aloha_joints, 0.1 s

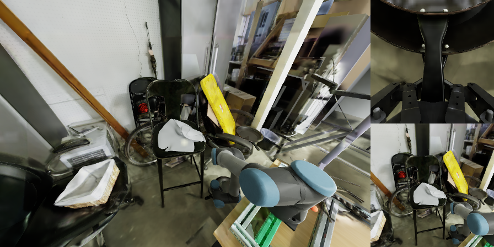R joints -213 37 72 -202 -95 67, 337 -80 123, 0 -10 -100, -98 17 -2, 8. Camera 82 478 1396, 65 -50 -57, -60 -80 2
[-3.712, 0.648, 1.254, -3.525, -1.655, 1.172, 0.09]

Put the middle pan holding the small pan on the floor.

[-3.717, 0.778, 1.064, -3.443, -1.666, 1.235, 0.00]
